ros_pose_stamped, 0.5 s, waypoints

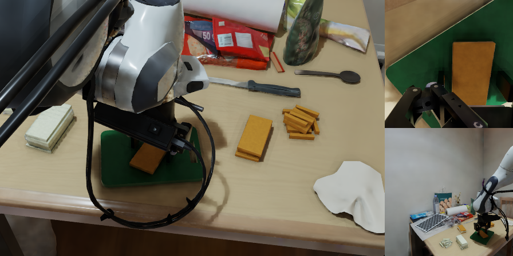R 590 -136 19, 1 0 -100, 34 94 0, 69. Camera 22 -199 743, 66 -1 -75, 7 -99 8
pose: {position: {x: 0.5897, y: -0.1359, z: 0.0188}, orientation: {x: 0.172, y: 0.985, z: 0.001, w: 0.002}}
gripper: {position: 0.0690}

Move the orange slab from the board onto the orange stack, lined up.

pose: {position: {x: 0.5877, y: -0.1361, z: 0.0208}, orientation: {x: 0.174, y: 0.985, z: 0.001, w: 0.000}}
gripper: {position: 0.0349}
